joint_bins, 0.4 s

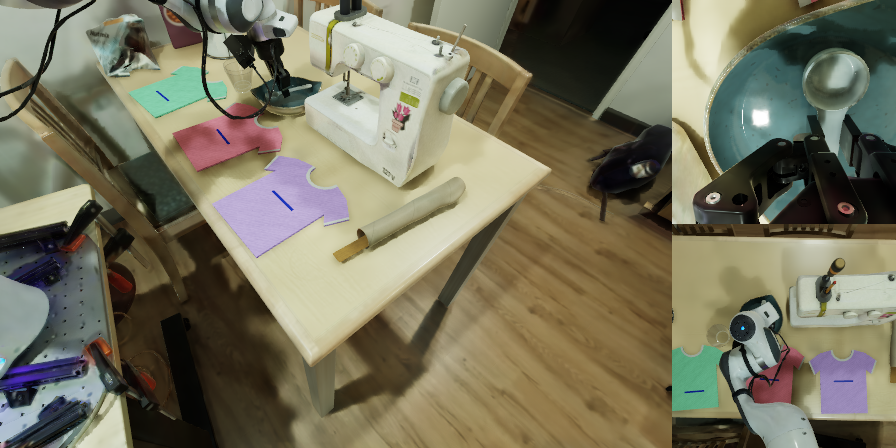R joints 38 64 -6 -61 -1 135 38, 683 437 41, 20 0 -98, 1 100 0, 18. Camera 351 -428 552, 32 53 -78, 86 -50 1

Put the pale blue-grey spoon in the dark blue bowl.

127 128 130 127 125 128 129 0
